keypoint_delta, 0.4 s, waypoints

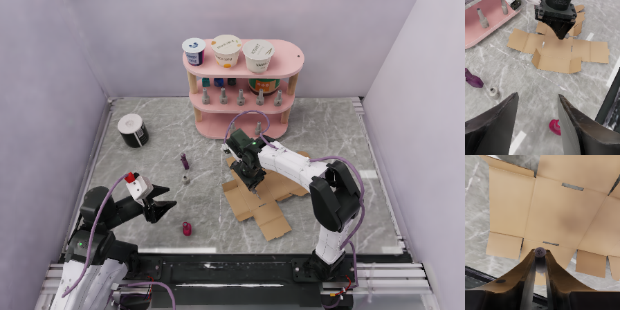R 56 880 445, -14 98 17, 78 0 62, 13. L -185 741 344, 81 17 56, 57 -1 -82, 47. Camera 966, 0 84 54, 100 0 0

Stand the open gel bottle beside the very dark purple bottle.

R485549524538507474518506457 L499498500496500506500500498
